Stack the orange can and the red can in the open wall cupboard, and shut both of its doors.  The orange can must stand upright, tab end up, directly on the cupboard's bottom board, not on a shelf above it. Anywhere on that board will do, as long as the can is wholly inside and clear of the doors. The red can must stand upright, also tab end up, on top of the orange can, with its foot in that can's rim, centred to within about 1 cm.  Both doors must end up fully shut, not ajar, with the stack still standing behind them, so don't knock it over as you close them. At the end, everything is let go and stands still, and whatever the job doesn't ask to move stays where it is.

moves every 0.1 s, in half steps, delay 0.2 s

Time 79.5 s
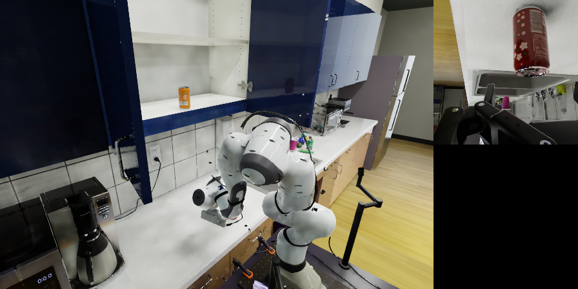C521 R520689506542559569414502551088e538563398

R487512514508500501500
R488510517508500501500
R487506516509500499500
R485500515507498499500
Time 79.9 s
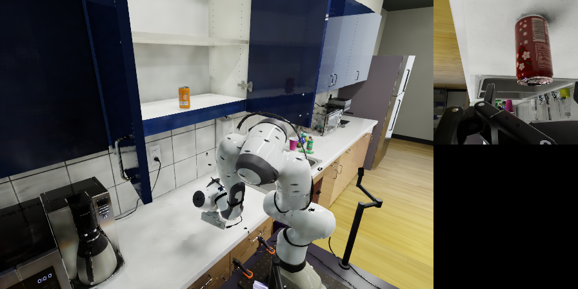C521 R520693506543560567415502553088e535564400

R483496514507498499500
R483494514506498501500
R484494513506498501500
R484494513506498501500
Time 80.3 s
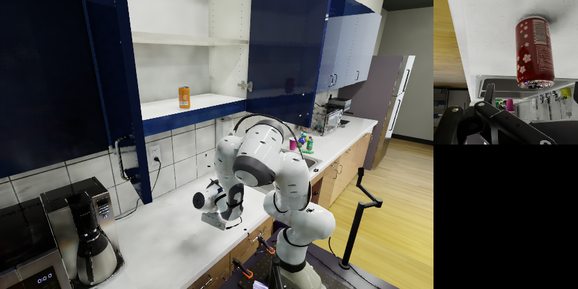C521 R521694507544559568415502553088e533566400

R486494512506498501500
R490494509
R496496505
hold
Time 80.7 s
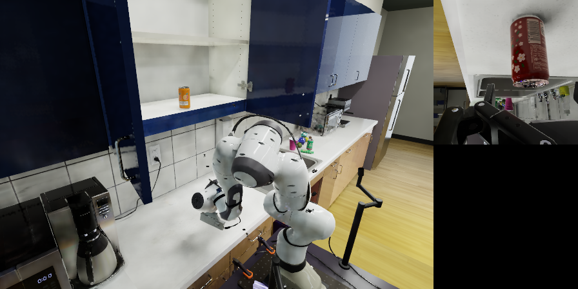C521 R519694508543558569415500553088e532566400

hold
hold
hold
R513522516
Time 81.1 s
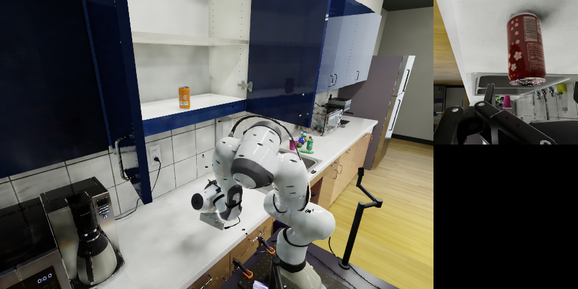C521 R518694508543557570415500552088e531567400

R522544535
R523552543
R529558554
R529560560
R524556556
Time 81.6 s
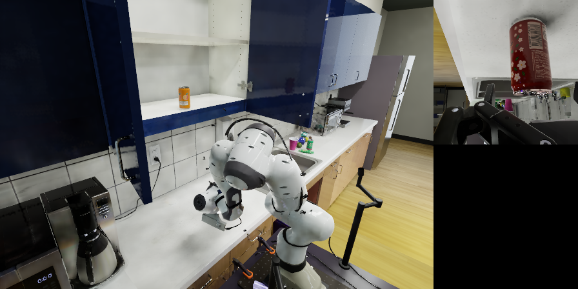C521 R522699512543558569415500553088e526570403

R520548550
R510534537
R502522527
R495512517
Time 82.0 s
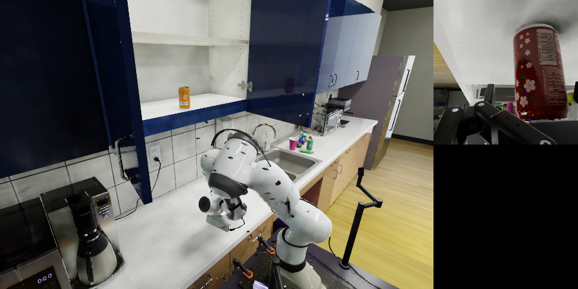C521 R527707519544558568416501554088e515579406

R491504511e483522488
R491500507499498502460
R491500505499498502460
R492498503499498502460
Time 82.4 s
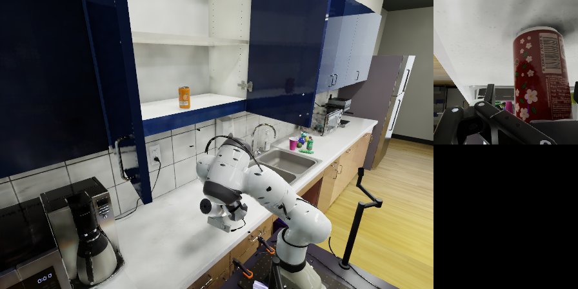C521 R527709521544557569415501553086e511584406

R492498503499498502460
R495498502499500502460
R499496502499500502460
R499496502499500502460
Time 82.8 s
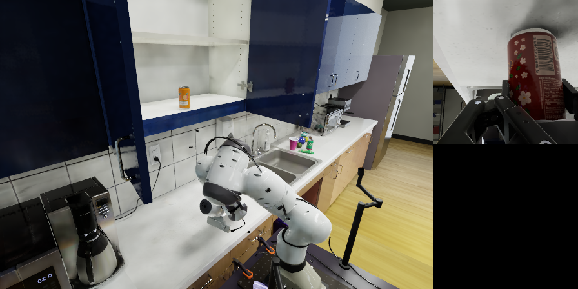C521 R527710521543557570415501552058e510585406

R500496500500500500460
hold
hold
hold
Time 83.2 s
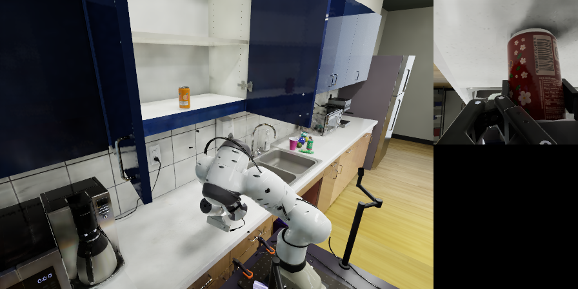C521 R526709522543558570415499553058e510585405

hold
R503466499
R504434500
R505394498
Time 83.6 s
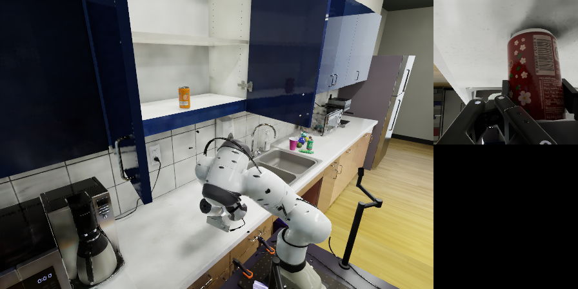C521 R526709521543558570415500552058e510585405

R505372489
R507408479493504501490e607398494
R511456470488504502490e581424509
R516498472488506502490
